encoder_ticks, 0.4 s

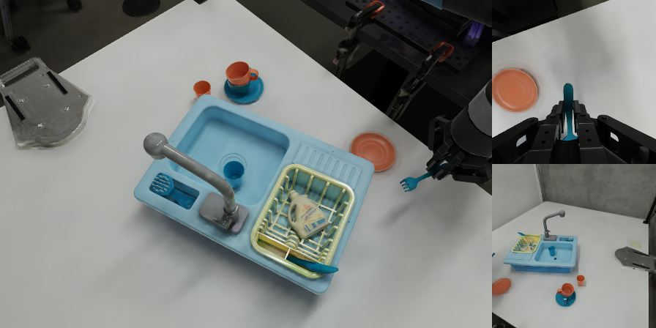R joints -166 -73 134 -153 -91 211, 374 229 136, 2 0 -100, 30 95 0, 10. Camera 795 203 685, -29 -34 -89, -74 67 -2
159,1218,3577,311,1017,4452,10

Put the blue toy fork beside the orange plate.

168,1210,3605,291,1018,4433,0
